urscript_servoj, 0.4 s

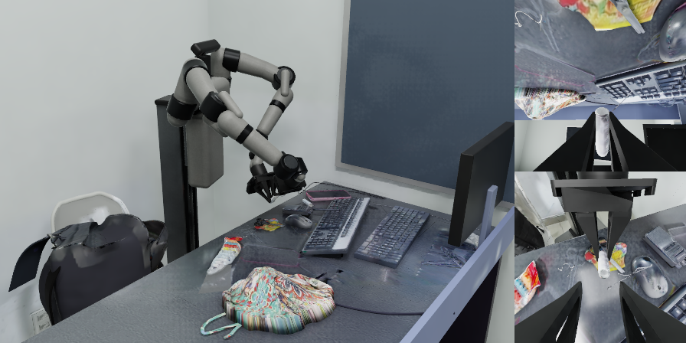R joints -67 43 -87 -61 33 -55 -88, 350 -173 175, -56 43 -71, 62 79 0, 38. L joints -78 11 -116 -110 -83 17 -48, 305 -133 124, 56 -43 -71, 60 80 0, 12. Camera 833 -1713 839, -32 88 -34, 94 35 0
servoj([-1.1749, 0.7466, -1.5260, -1.0599, 0.5805, -0.9535, -1.5288]) # right
rq_move(146) # right
servoj([-1.3564, 0.1920, -2.0279, -1.9246, -1.4457, 0.2903, -0.8418]) # left
rq_move(220) # left

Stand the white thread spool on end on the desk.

servoj([-1.1737, 0.7404, -1.5452, -1.0766, 0.5428, -0.9529, -1.4643]) # right
rq_move(142) # right
servoj([-1.3550, 0.1932, -2.0274, -1.9246, -1.4477, 0.2894, -0.8423]) # left
rq_move(255) # left
